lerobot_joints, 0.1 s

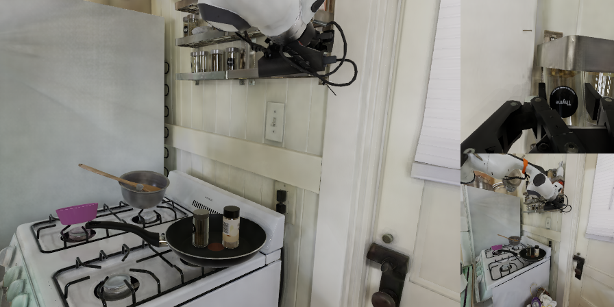R joints -6 3 -11 -104 92 149 -106, 744 -155 558, 94 26 -23, -28 96 -8, 42. Camera 77 -629 456, 64 75 -19, 76 -65 4
{"j1.pos": -5.5, "j2.pos": 3.1, "j3.pos": -11.0, "j4.pos": -103.6, "j5.pos": 91.8, "j6.pos": 149.5, "j7.pos": -105.6, "grip.pos": 48}

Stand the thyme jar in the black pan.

{"j1.pos": -7.2, "j2.pos": -1.2, "j3.pos": -12.5, "j4.pos": -110.9, "j5.pos": 106.5, "j6.pos": 140.3, "j7.pos": -125.4, "grip.pos": 2}
